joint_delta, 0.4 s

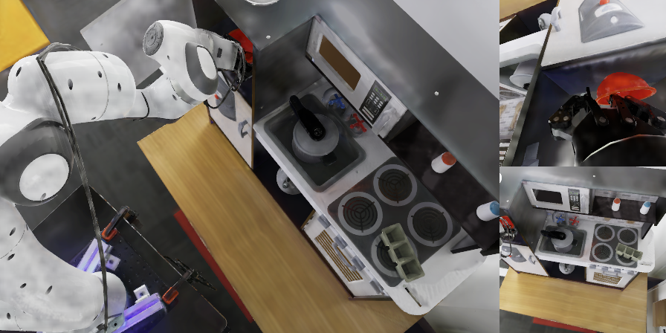R joints -140 -27 146 -115 -47 172 83, 720 106 111, 63 -22 -74, 40 91 7, 38. Camera 269 -296 1056, 23 21 -95, 67 -74 0

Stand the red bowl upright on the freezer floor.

R508517492506499510486500
